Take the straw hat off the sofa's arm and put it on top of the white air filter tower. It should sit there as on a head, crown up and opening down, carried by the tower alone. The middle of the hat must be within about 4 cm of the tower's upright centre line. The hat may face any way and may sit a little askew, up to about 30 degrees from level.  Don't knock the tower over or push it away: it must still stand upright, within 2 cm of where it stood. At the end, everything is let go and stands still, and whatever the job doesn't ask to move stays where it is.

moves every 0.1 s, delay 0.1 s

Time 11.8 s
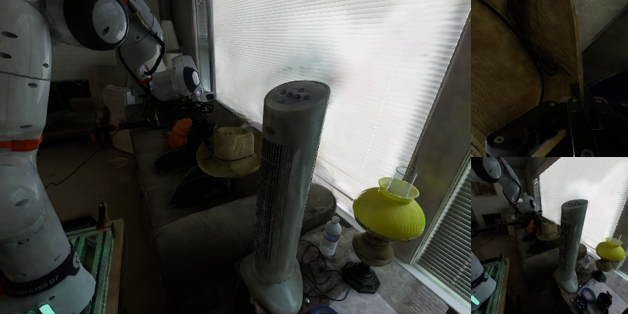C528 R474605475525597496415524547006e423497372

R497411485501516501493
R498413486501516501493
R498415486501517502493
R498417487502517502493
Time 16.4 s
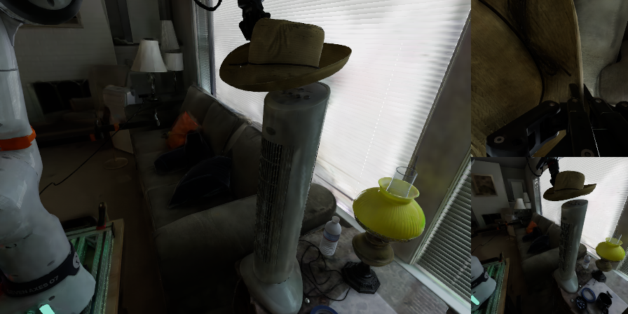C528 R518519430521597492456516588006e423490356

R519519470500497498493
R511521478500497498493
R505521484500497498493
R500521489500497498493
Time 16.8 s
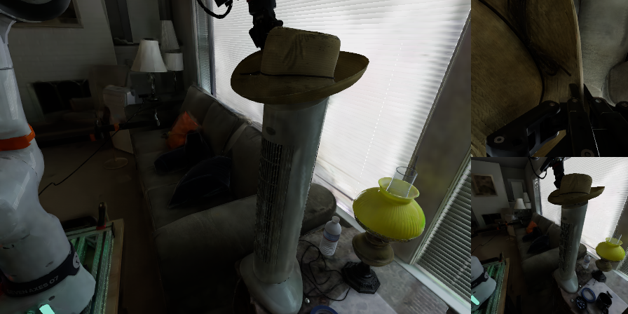C528 R524525424521598492456516588006e422489353

R497521491500497498494
R497523491500497498494
R497525491500497498494
R497527490500498498494
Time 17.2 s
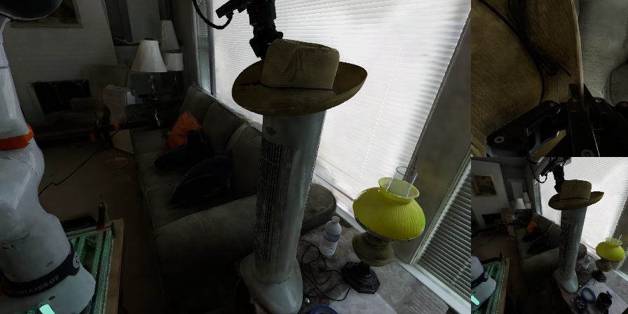C528 R524531424521598492455516588006e421488352

R497528490500498497494
R497528490501498496494
R497528490502499496493
R496526490505499494494
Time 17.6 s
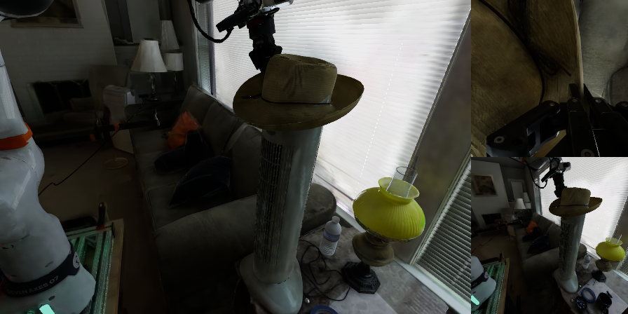C528 R525539424522597493454517587006e418487351

R496525490508500492493
R494523492509500492494
R492523493509500492494
R492520494508499493493
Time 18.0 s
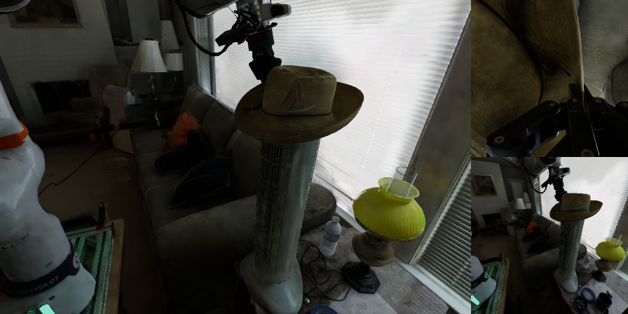C528 R526545423527596498455514588006e414486348

R492518495507499494493
R492513497506499495523
R493509498505500497524
R493505498504500498522
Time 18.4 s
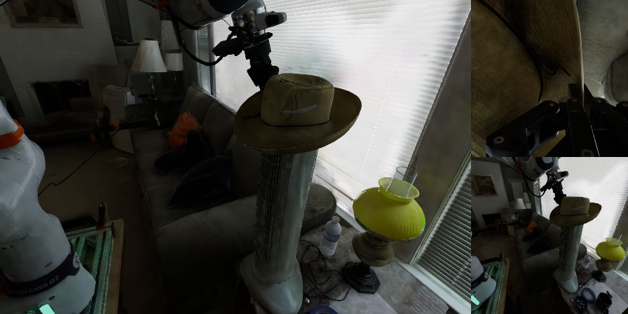C528 R525548423531595503456512589022e410485346

R494504496502500498512
R495503495
R495503494
R494504494
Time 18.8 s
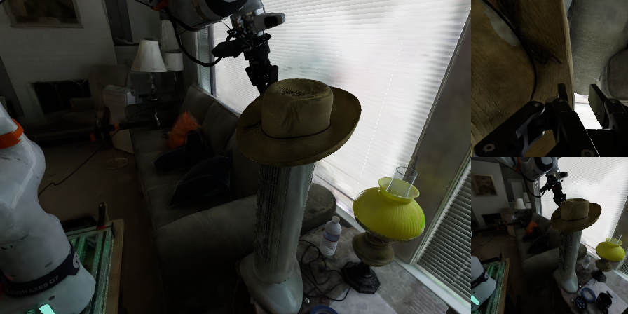C528 R525548423532595504456511589030e409485345

R495504494
R497503496
R499502499
hold
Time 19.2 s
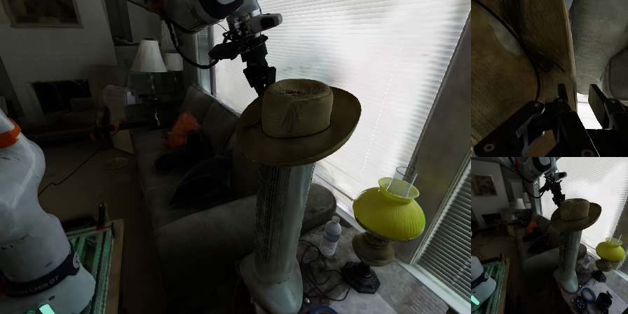C528 R524549421533594504456511589030e407484344

R501501502
R498491502
R494481501
R487466501
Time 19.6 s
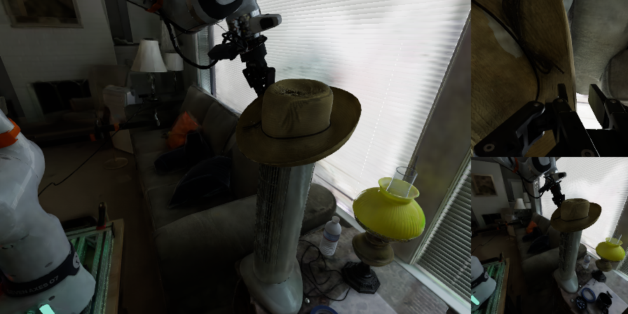C528 R523548422533594505456511589030e406484343

R481454500
R469447498
R461445497
R453451495498500502540
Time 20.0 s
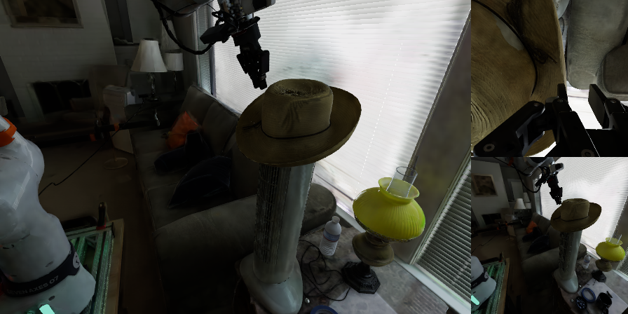C528 R514533422534594506455511589031e399483340

R449457492498500502540
R463473493498500502540
R478485495498501501540
R491496496498501501535
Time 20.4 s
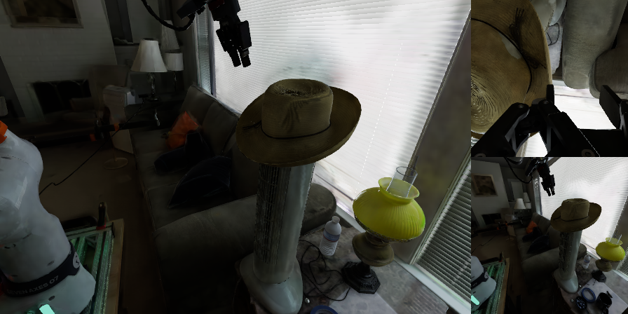C528 R504523421534594506455510589061e393483337

R498503498498501502526
R499505498498501502516
R500503499498501502507
hold
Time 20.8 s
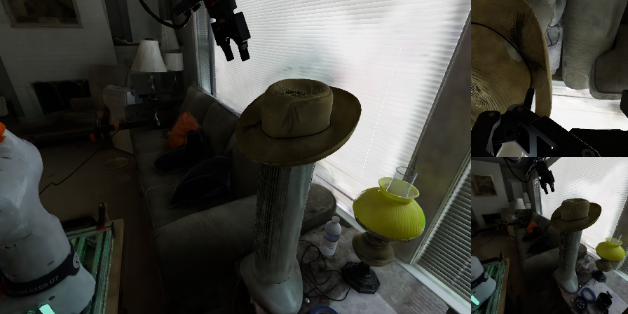C528 R503524420533594505455511589088e392483337

hold
R502499501
R503498501
R503497501
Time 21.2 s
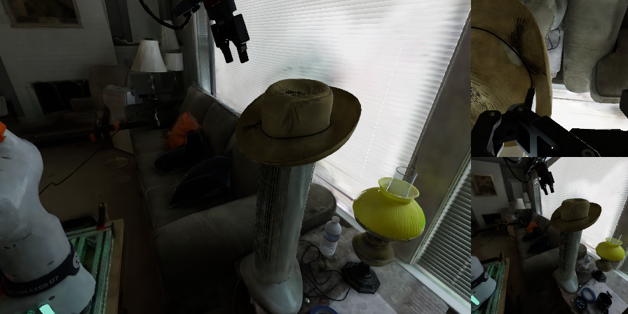C528 R503525420533594504456511589087e392483337

R502497501
R502498501
hold
hold
